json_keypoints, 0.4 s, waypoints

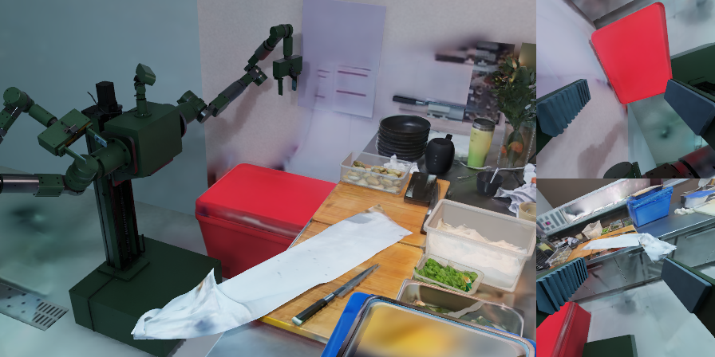R 262 -470 326, 92 -1 -38, -13 -95 -28, 86. L 403 669 192, 0 1 -100, -32 -95 -1, 86. Base. Head 48 29. Camera 1440 -1626 1067, -39 79 -47, 90 44 0
{"right": {"points": [151.1, -468.5, 371.7, 268.9, -420.0, 340.8, 255.0, -520.5, 310.9]}, "left": {"points": [402.4, 668.7, 311.8, 385.8, 619.3, 191.4, 419.9, 719.5, 192.1]}, "base": [0.0, 0.0, 0.000], "head": [0.837, 0.501]}

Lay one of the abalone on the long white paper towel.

{"right": {"points": [151.1, -468.4, 371.5, 269.0, -419.9, 340.7, 255.1, -520.4, 311.0]}, "left": {"points": [402.5, 668.6, 311.7, 385.8, 619.3, 191.4, 419.8, 719.5, 192.1]}, "base": [16.9, -10.0, -0.023], "head": [0.835, 0.499]}
